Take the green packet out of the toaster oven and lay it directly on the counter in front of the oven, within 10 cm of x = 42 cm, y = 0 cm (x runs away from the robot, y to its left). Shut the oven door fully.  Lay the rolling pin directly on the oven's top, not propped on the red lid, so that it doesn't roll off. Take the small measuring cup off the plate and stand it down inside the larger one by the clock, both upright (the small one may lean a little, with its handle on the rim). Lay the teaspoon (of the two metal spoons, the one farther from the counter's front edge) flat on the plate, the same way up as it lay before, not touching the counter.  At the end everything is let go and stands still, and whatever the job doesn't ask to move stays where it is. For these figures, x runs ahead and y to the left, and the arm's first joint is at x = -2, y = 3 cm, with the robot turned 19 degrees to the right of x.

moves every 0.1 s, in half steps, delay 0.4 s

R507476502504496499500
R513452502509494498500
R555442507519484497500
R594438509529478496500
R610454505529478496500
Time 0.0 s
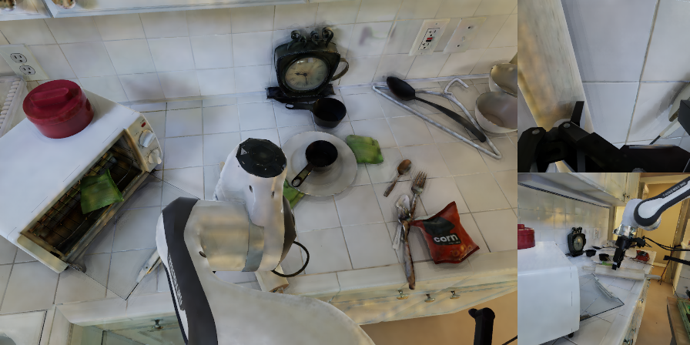C557 R480676321475596510405478477088e522568207

R608472500526480496500
R568488495519486494500
R536494495512490495500
R514496495509494495500
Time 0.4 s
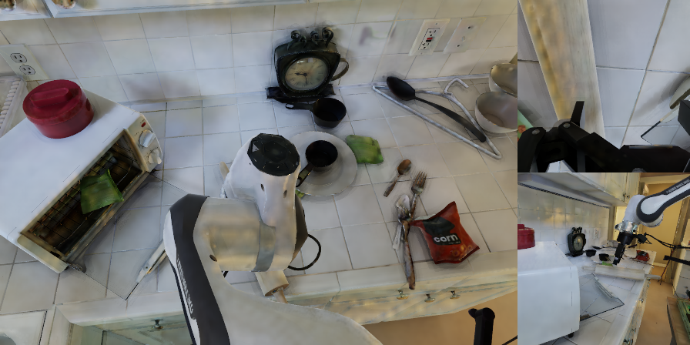C557 R486670324475596516407481469088e524568203

R509496498507496496500
R507496499506496497500
R507496499506496497500
R507496499
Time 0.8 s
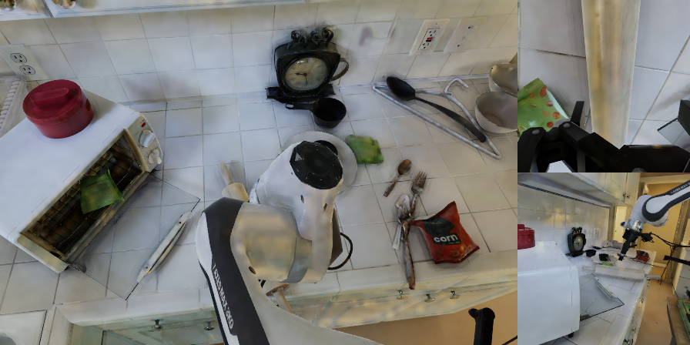C557 R496668323475594521409484463088e527569198

R506496497
R504498499
R504498499
hold
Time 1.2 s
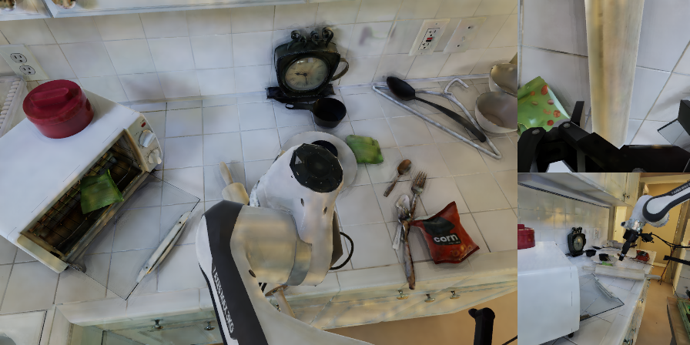C557 R497668324475594522409485461088e527569197

hold
hold
hold
hold
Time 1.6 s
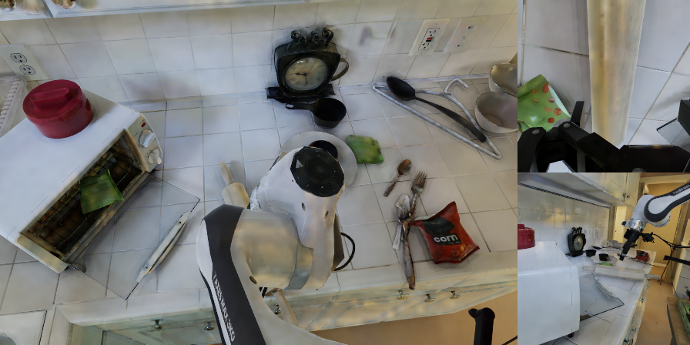C557 R497668323475594523409486460088e528569196

hold
R499524501
R497546503
R496574504499502499500
R493594507
R490590507
R485580508
R484564509
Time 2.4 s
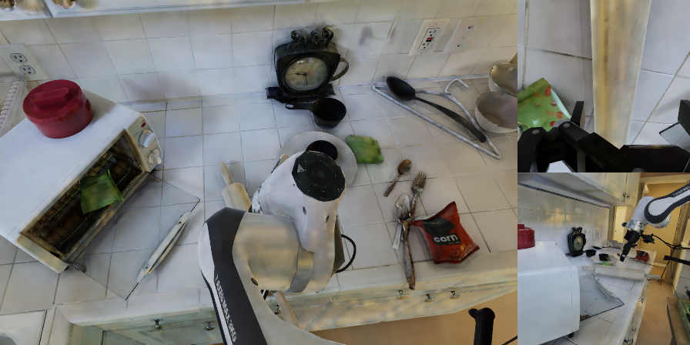C557 R498670323476594524409487460088e527569197

R482552510498502507500
R482534510500502506500
R483520508500502506500
R483510508
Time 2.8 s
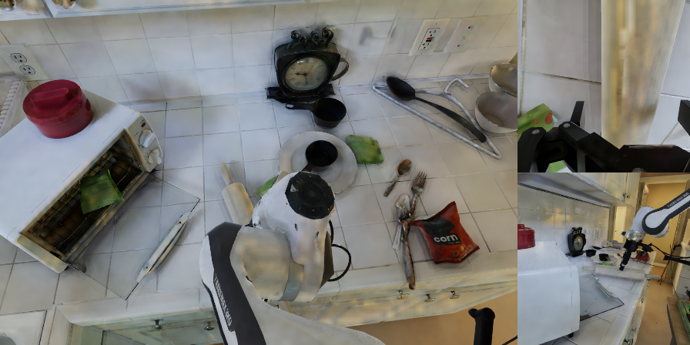C557 R499683322478595523409489461088e526568203

R483506508500502506500
R484504506500502506500
R484504506
R486504505
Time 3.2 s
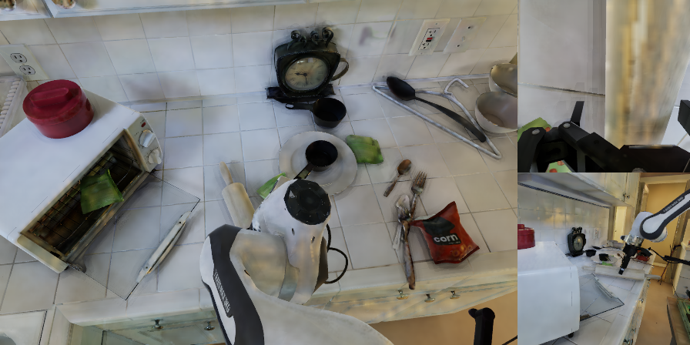C557 R499687323478595523409489461088e525568207

R491504505
R496502504
R498500504
R501498504
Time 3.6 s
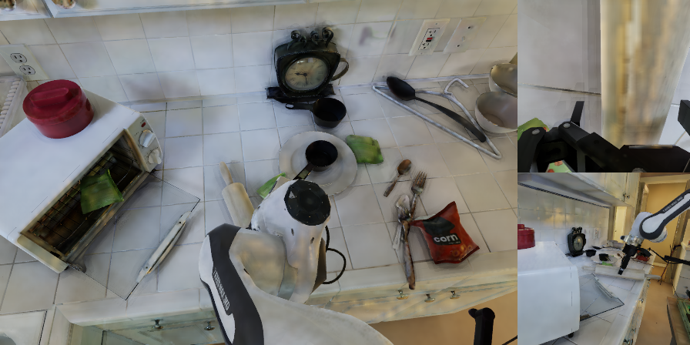C557 R498688323477594523409487461088e525568207

R501498504
hold
hold
hold
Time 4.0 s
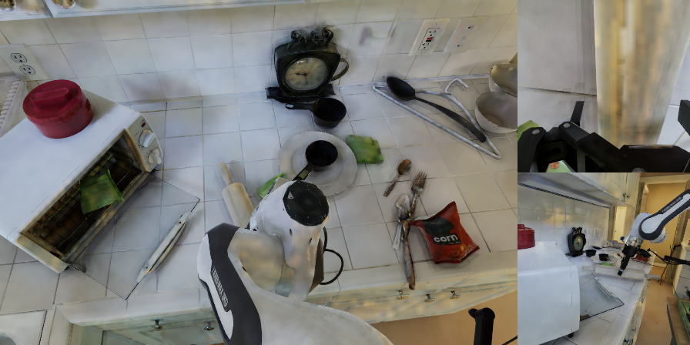C557 R497688323476594523409486462088e525568208

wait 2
R499498499500500500460
R499498499500500500460
R499498499500500500460
R499498499500500500460
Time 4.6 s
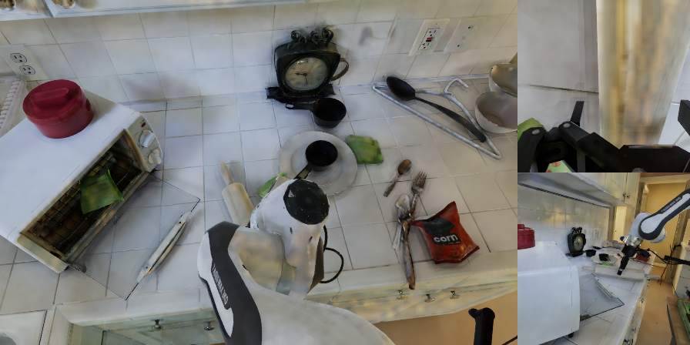C557 R497688324476594523409486462088e525568209

R499498499500500500460
R499498499500500500460
R499498499500500500460
R499498499500500500460
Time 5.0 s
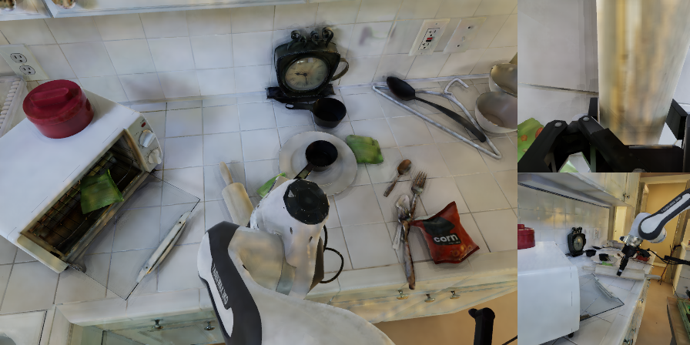C557 R497688324476594523409486462061e525568209

R499474499
R499452499
R496404498
R493358501500504500490
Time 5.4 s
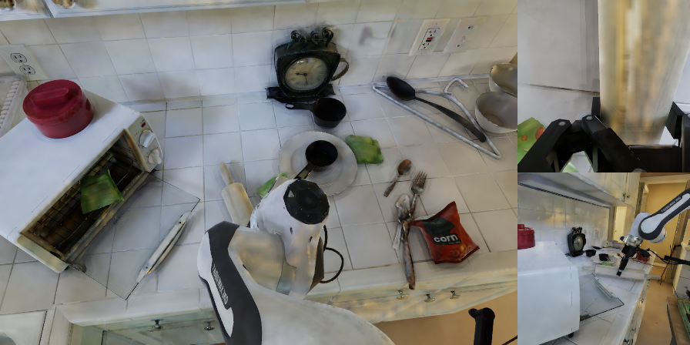C557 R497688324476594524409486462059e525568208

R480320505501514499490
R467304505503522497490
R437316505504536496490
R415336507503546494490
R392370512502558493490
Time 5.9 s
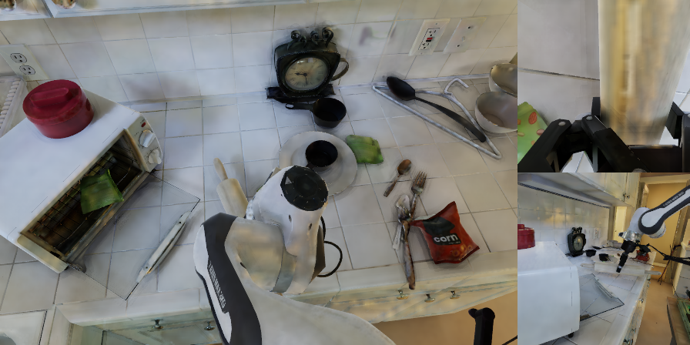C557 R494680324475594521409484461059e525568205

R379394518500564494490
R371410525500570494490
R371418533500572494490
R368420542500574494490
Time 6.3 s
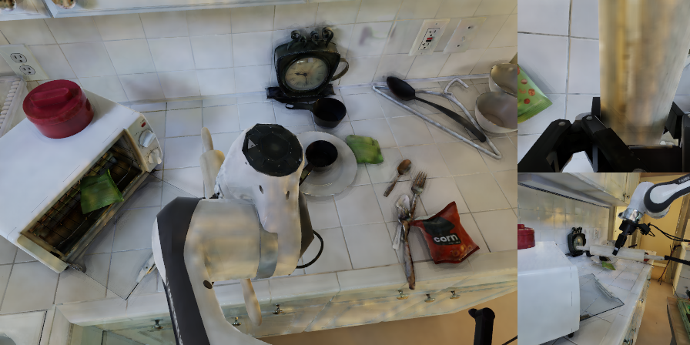C557 R481655325477594526405483475059e524569195

R366418549500574494490
R363420557500572494490
R359422565502570496490
R356434582501562499490
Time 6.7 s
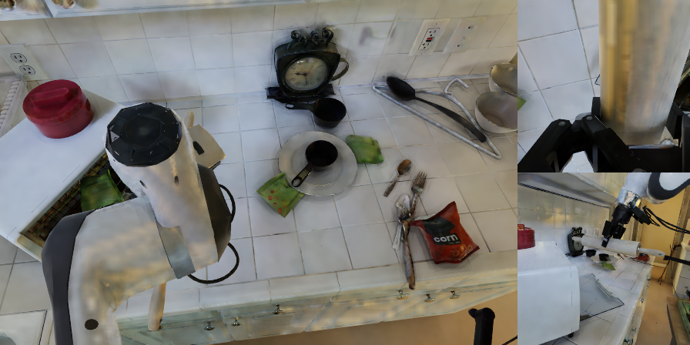C557 R458643325487594531401484506059e517569197

R352448596501556499490
R360466608501548501490
R364480615501540501490
R390490605500532503490
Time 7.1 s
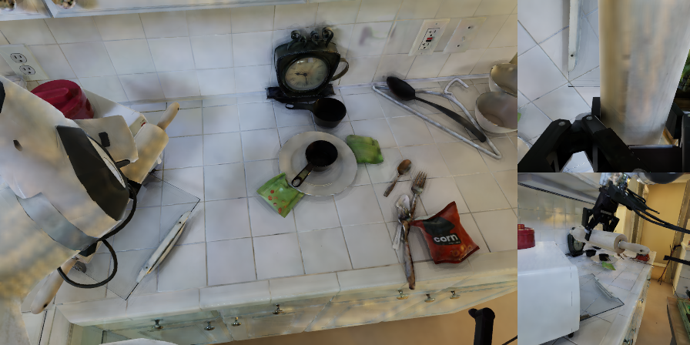C557 R435634326500595533408487538059e509569210

R412492591500526503490
R449486565501520501490
R478474547503514500490
R498466531507512499490
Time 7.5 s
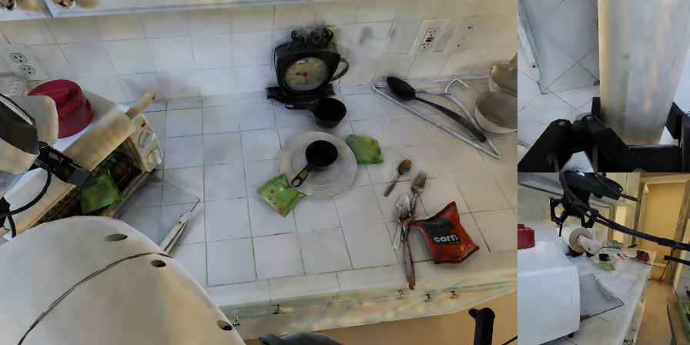C557 R414631336507594532417487554059e501574235

R510460523509510498490
R513462518509508498490
R515466516509508498490
R512474513507506496490
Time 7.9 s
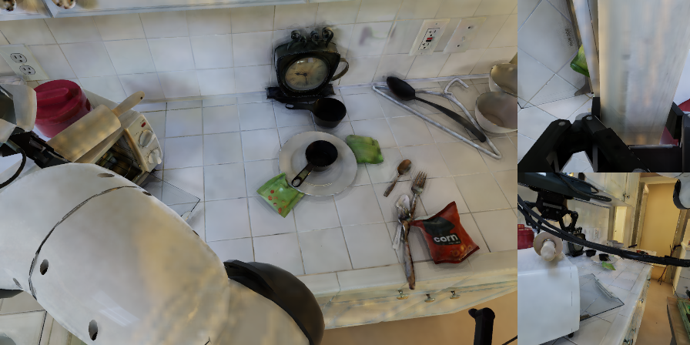C557 R404635343507595529421488560059e493583249

R508484509506504497490
R504494504
hold
R500504500
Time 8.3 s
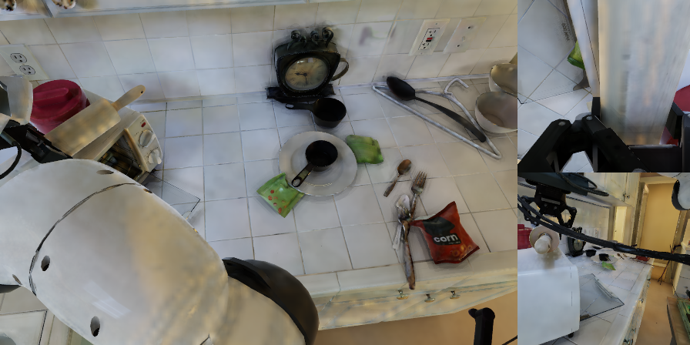C557 R405631345508595531422487562059e492584250

R500504500
hold
hold
hold
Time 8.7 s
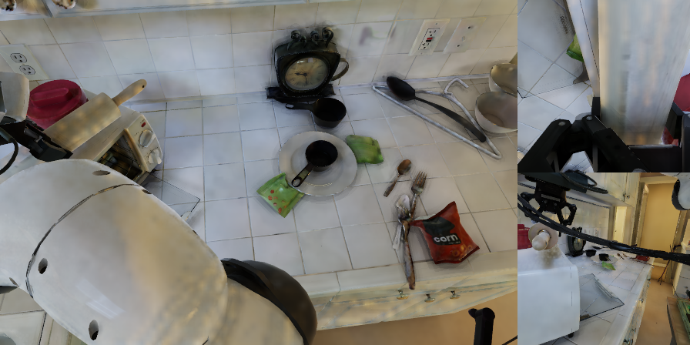C557 R405630346509594532423486563059e492584250

hold
R493516504
R484532509
R482540510
R482542510
R485536511
R491530508
R494518505
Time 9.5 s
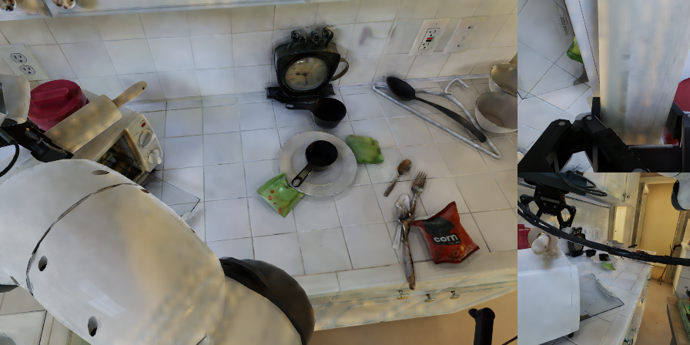C557 R405632346510594532423487563059e491584250

R496508504
R497502503
R497502503
R497502503
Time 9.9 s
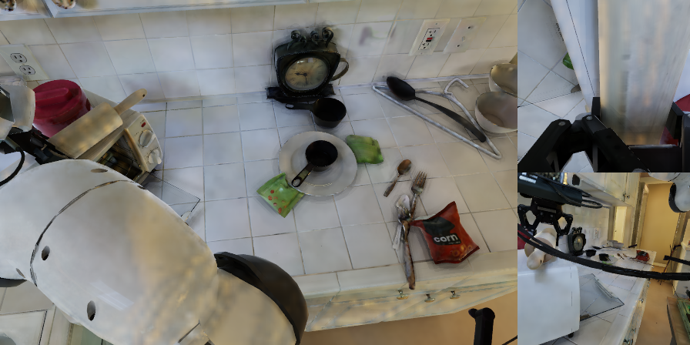C557 R403638347511594531423488563059e490586252

R497502503
hold
hold
R503502497
R506502497
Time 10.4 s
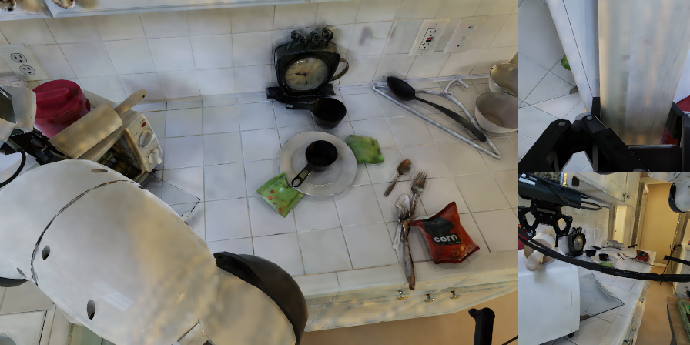C557 R403638347510594532423487563059e490586252

R506502497
R506502497
R504502496
R504502496
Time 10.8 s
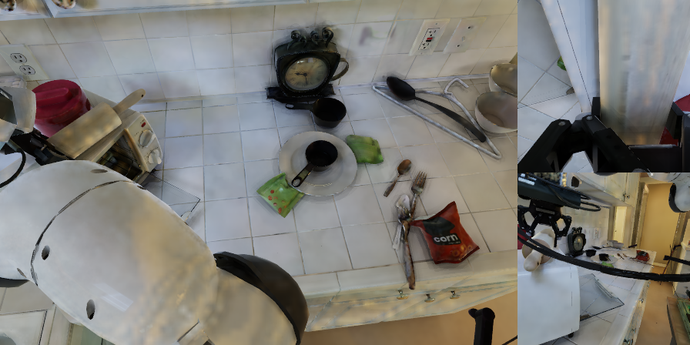C557 R402638348509594532423486562059e490586252

R504502496
R503502497
R503502497
hold
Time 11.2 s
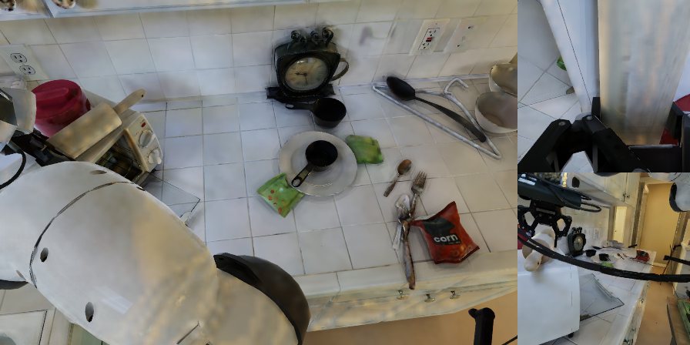C557 R402638348509594533423486562059e491585252

hold
R501502499497500500519
R501502499497500500519
R501502499497500500519
R500502497497500500511
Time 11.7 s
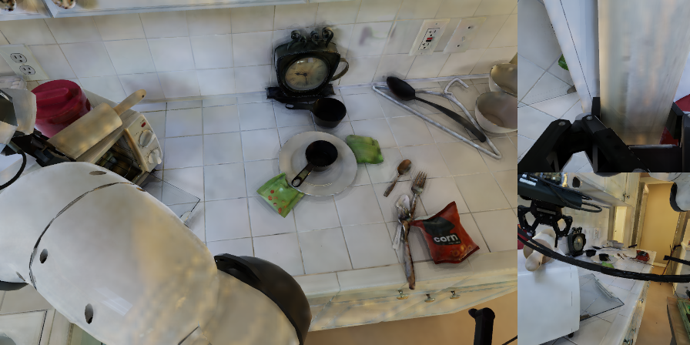C557 R403638347509594533423486562059e491585251

R497480494
R497458494
R508420488497490500500
R518392481499482501500
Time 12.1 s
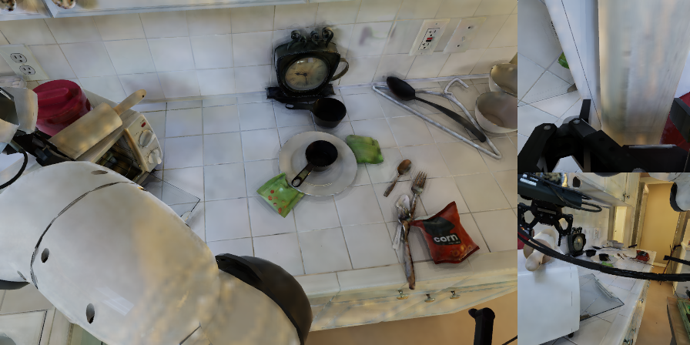C557 R403638348510594533423486563077e491585251

R547412463499464501500
R546444464497466503500
R577478451500454500500
R587506451506444503500
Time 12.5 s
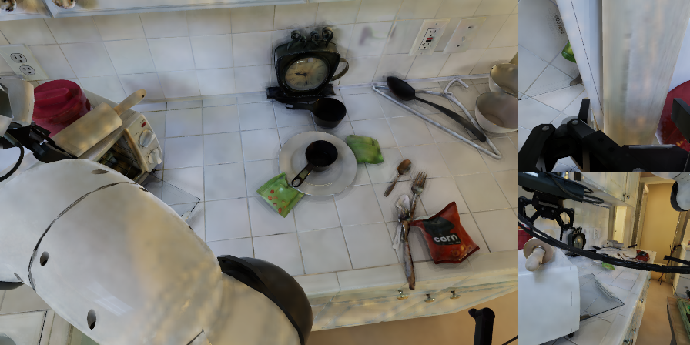C557 R405632347510594534422486562078e492584250

R602520446510434505500
R602530451517430506500
R595534459521430508500
R576540474528432513500
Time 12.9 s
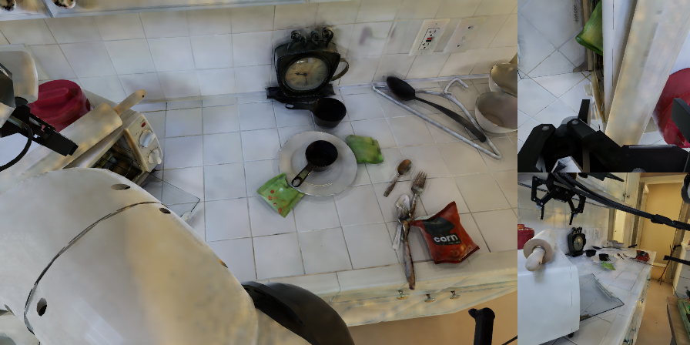C557 R410621343503594533414486549078e498578243

R557542486529434517500
R537544496530434521500
R520544504530432524500
R507544507530432524500
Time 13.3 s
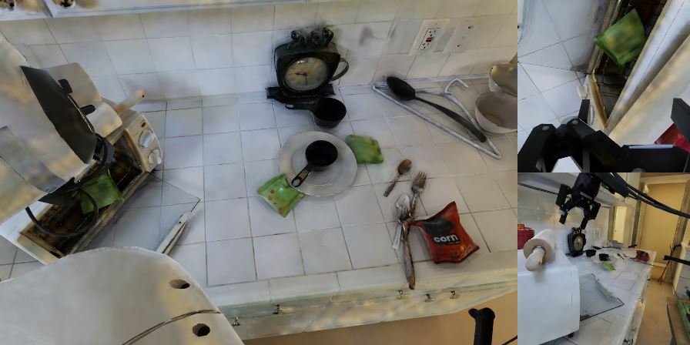C557 R423625337484593534403479511078e507569221

R499542511530432524500
R496542514531432526500
R494542517531432526500
R485552525531434528500
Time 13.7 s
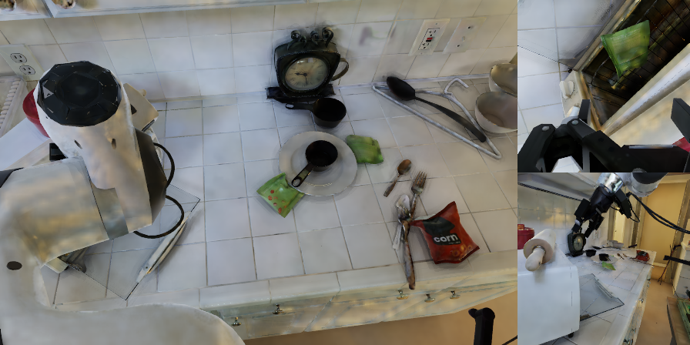C557 R430632336462585536408469475078e512568210

R476566533530434533500
R458590540524446538500
R442608550519456542500
R437598552514474536500
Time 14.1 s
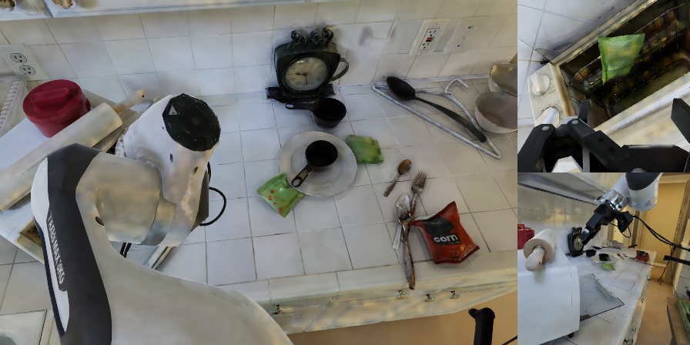C557 R432638336442576530424464446078e515568210

R437582552509486527500
R447548543506492516500
R457518533505494509500
R469498525505496506500
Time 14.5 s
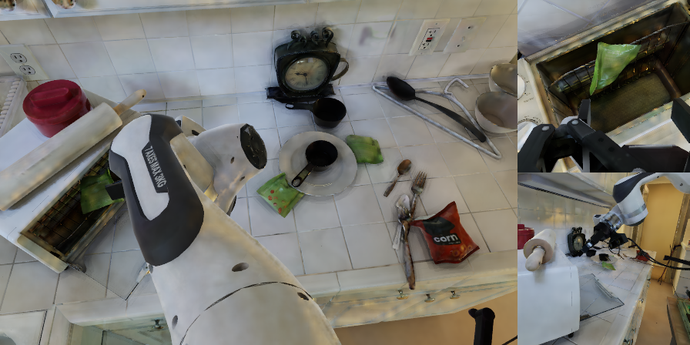C557 R430652339420558519452458423078e514569222

R475490520504496504500
R478492517504496504500
R481498515
R484502515
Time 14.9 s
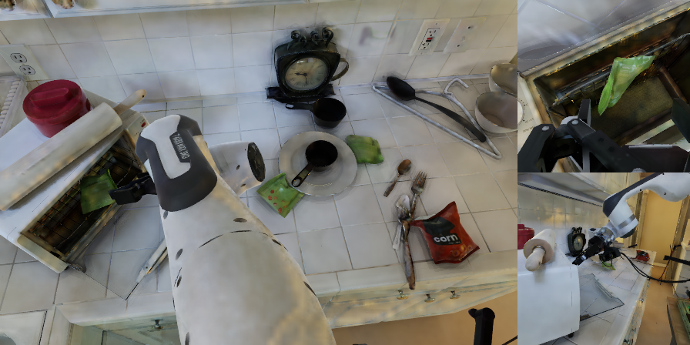C557 R426661342415551517458455421078e510571232

R488506511
R493506507
R496504504
R500500500
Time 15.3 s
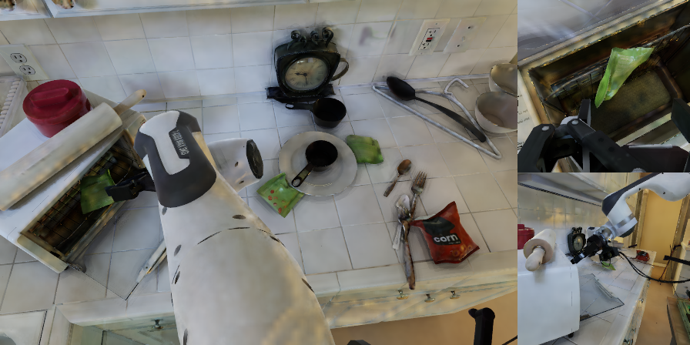C557 R424659343414549516459455420078e510572233

hold
R503496497
R503496497
R502496496
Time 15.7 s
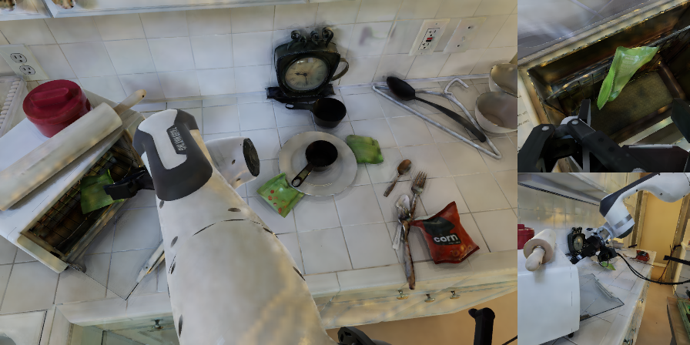C557 R423660345414549516460456420078e509573235

R502496496
R502496496
R502496496
R502498496
R481508506500500500487
R458518516500500500487
R442528523501500499490
R433540531
R435548535
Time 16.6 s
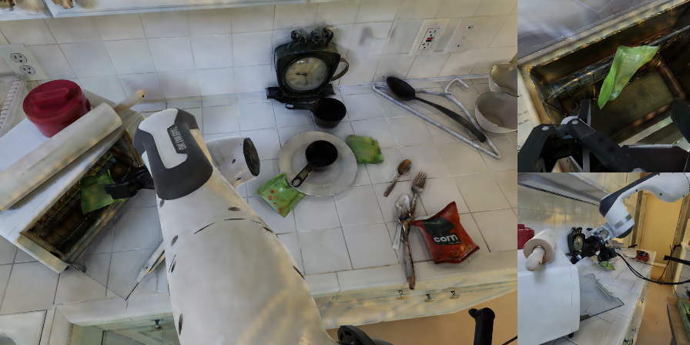C557 R423660345414548516460456420078e509573235

R440550535
R446546536
R449544533
R465534529
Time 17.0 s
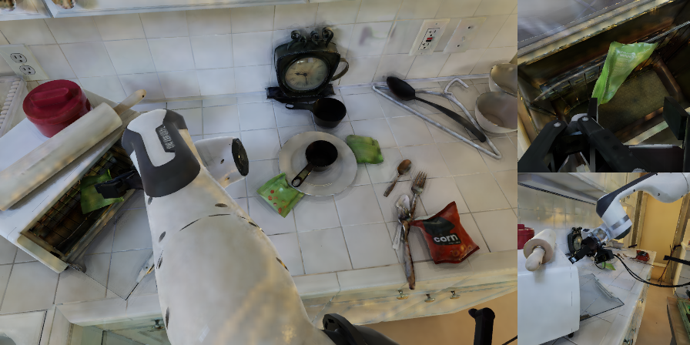C557 R417660345413547515462455419065e507574237

R478526523
R489518521502504496500
R493514519502504496500
R495512518502504496500
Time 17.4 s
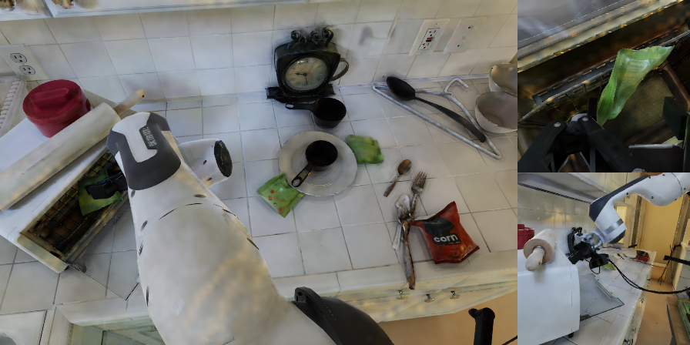C557 R408666347413548514462455419065e503577243

R496514517502504496500
R495514513
R495512507
R498506504
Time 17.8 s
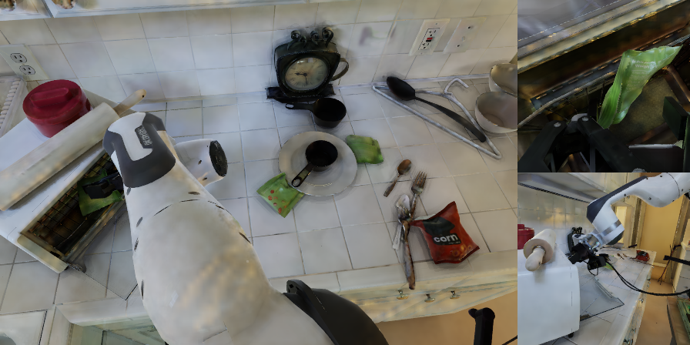C557 R407667348413548515462455419065e501578244

hold
hold
R501496499
hold
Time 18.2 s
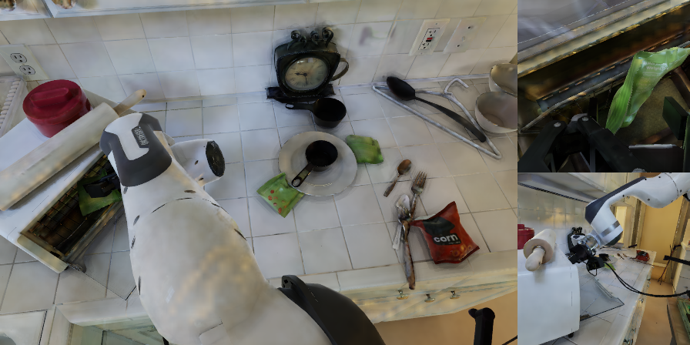C557 R406669350414549516460456419065e501578246

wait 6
R503498497499500501460
R503498497499500501460
R503498497499500501460
R503498497499500501460
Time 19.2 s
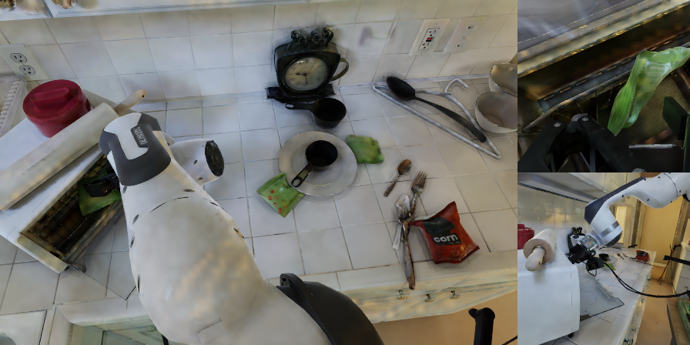C557 R406669350414549516460456419065e500579246

R503498497499500501460
R502500496500500500469
R504512496501498499474
R507518496500498497477
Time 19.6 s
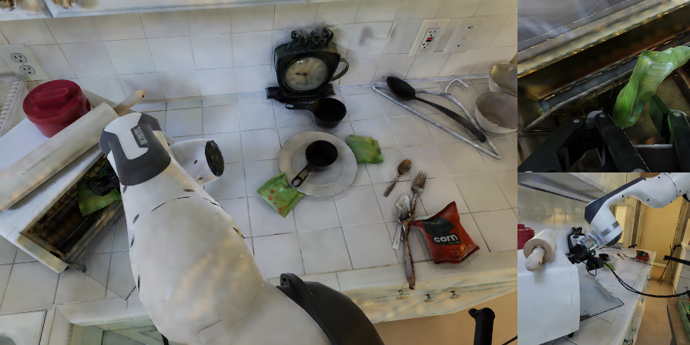C557 R406668350414549516460456420036e501579246

R522510494500498497478
R537500491500500497478
R556492482497500497490
R571486471494502497490
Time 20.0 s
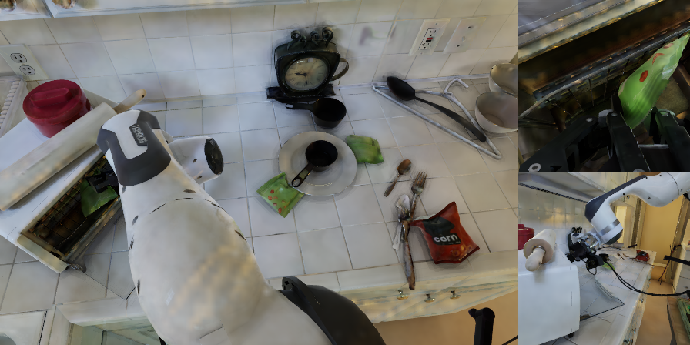C557 R405666350414548517460455420023e501578245

R597480450486506496490
R617472429478508496490
R635468410469512498490
R642464398465514500490
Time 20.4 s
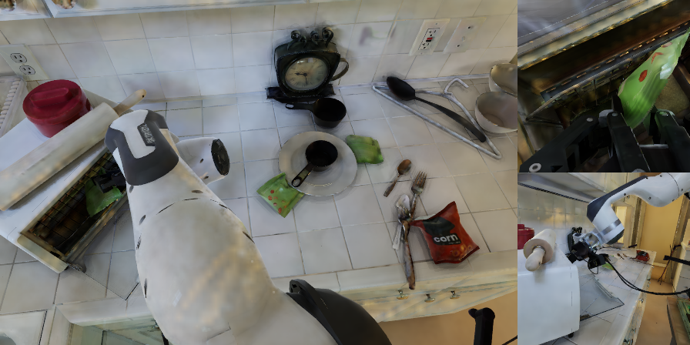C557 R410666350414548517459454421022e503577244

R646472393460516501490
R644484388457518501490
R640500389456520502490
R636510391456520502490
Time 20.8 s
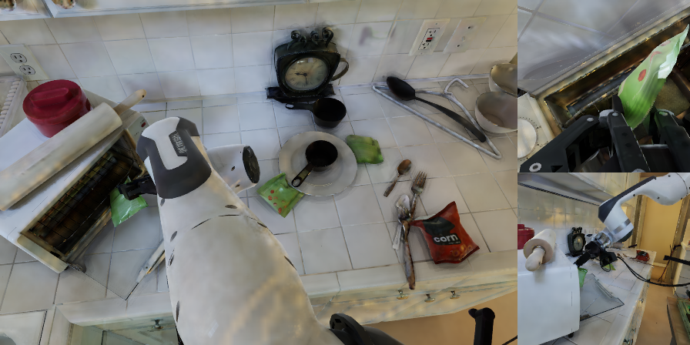C557 R427667344416552517454447429022e509573236

R625514397457520504490
R619512405459518502490
R593502424467516503490
R571494441474512502490
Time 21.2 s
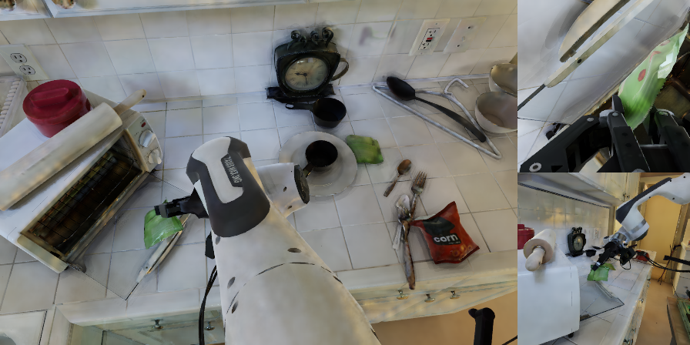C557 R449670330418555514447435446022e517569223

R537484464483508502490
R514478479490504501490
R500474492
R497472497
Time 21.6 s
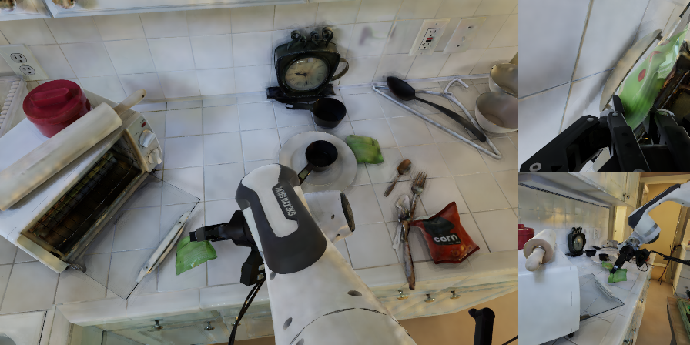C557 R468676317419557511443426464022e522568214

R497474500
R497474500
R499476501
R498480504
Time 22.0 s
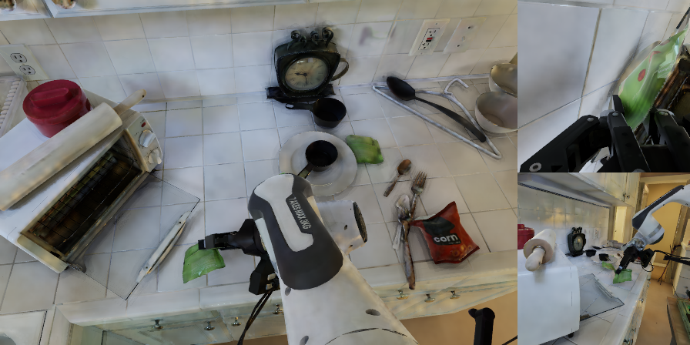C557 R471677314419558511442424469022e523568211

R498488504
R500496506
R500502503
R500504503
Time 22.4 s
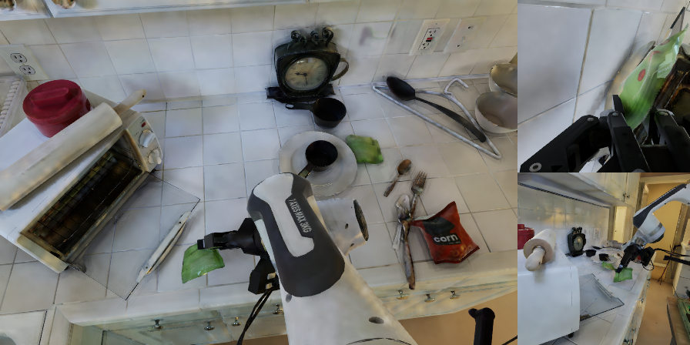C557 R471675313419558510442424470022e523568209

R500506503
R497506503
R497506503
R497506503
